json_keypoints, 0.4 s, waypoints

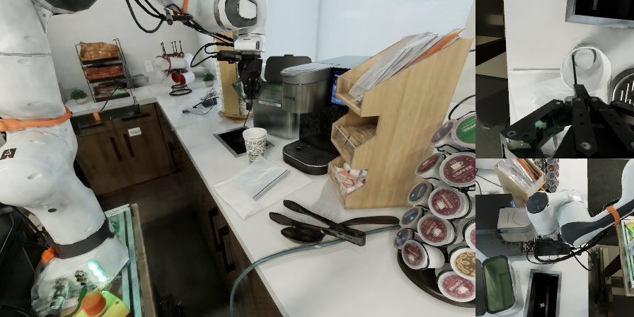R 552 143 520, -16 -8 -98, 98 5 -17, 2. Camera 199 -551 762, 34 80 -49, 90 -43 -10
{"arm": {"points": [571.5, 152.1, 638.3, 541.0, 142.3, 522.2, 562.7, 143.5, 518.5]}}

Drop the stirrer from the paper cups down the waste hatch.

{"arm": {"points": [568.6, 211.2, 627.2, 551.0, 193.2, 509.4, 569.1, 201.5, 507.1]}}
